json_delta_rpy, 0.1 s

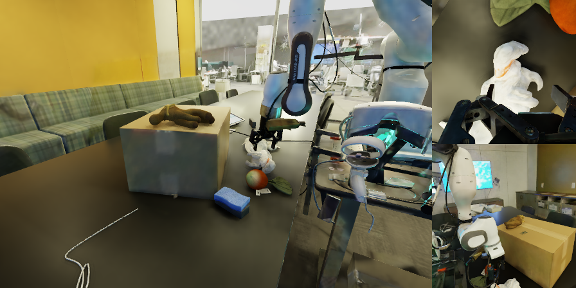R 423 23 109, 10 -9 -99, 69 72 0, 85. Camera 185 887 483, 46 -81 -37, -87 -50 0

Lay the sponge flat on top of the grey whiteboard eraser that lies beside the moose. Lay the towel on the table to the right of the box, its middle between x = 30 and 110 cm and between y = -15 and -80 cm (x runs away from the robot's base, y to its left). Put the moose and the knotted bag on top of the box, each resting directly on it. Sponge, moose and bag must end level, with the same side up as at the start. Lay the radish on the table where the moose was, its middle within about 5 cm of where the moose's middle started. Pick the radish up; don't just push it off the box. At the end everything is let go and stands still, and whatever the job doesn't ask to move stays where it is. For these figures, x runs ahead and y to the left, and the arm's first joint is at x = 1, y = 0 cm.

{"arm": {"position": {"x": 1.0, "y": -4.0, "z": -3.5}, "rotation": {"roll": 0.0, "pitch": 0.1, "yaw": -0.3}}}
